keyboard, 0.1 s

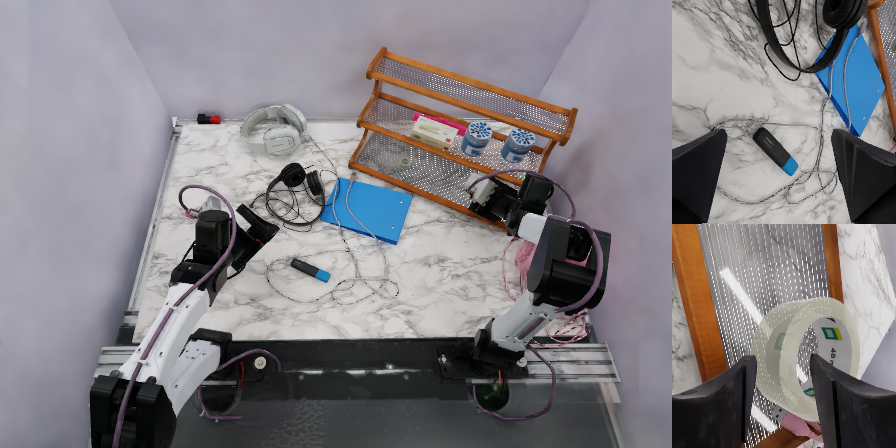R 418 895 597, -32 55 77, 46 -62 63, 44. L -176 833 434, 22 60 77, 68 -66 32, 89. Camera 956, 0 87 49, 100 -1 0

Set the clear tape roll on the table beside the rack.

R> x1
